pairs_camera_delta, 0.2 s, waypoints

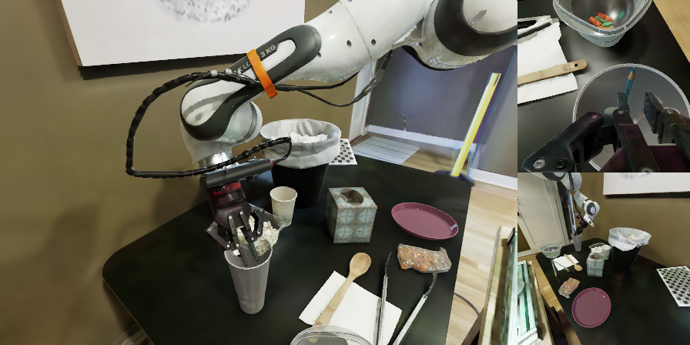R -20 174 512, 36 92 -16, -85 26 -45, 22. Camera 553, -3 -89 -46

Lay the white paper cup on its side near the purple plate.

position x=+2 y=-2 z=-2 rotation rx=-0.4 ry=+0.2 rz=-0.2 grip=-1
